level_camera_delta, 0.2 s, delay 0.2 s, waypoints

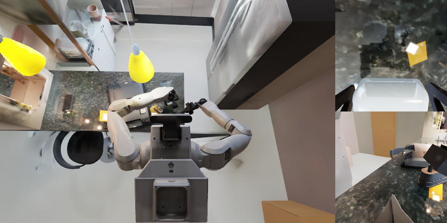R 124 1312 402, -91 1 -42, -42 0 91, 0. L 32 1362 517, 2 100 -7, -90 -1 -44, 89. Camera 1389, 0 95 30, 100 0 0

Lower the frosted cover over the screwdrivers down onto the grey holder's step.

R499501499499501500500 L502508502500500499500
